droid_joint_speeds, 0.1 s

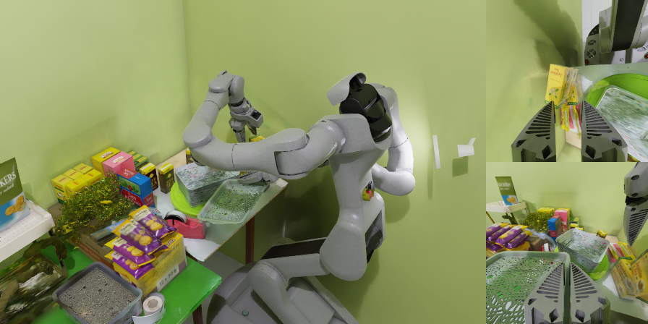R joints -103 -8 -48 -163 2 -73 -38, 352 10 237, 80 19 -57, 24 -97 0, 12. L joints -5 19 74 -93 14 -20 -76, 457 -182 282, 6 -42 -90, 4 91 -42, 66. Camera -368 1018 1163, 48 -67 -56, -81 -58 0

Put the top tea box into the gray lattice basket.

[0.00, 0.00, 0.00, 0.00, 0.00, 0.00, 0.00, 1.00, -0.48, -0.20, 0.47, 0.22, -0.24, -0.07, 0.29, 0.45]
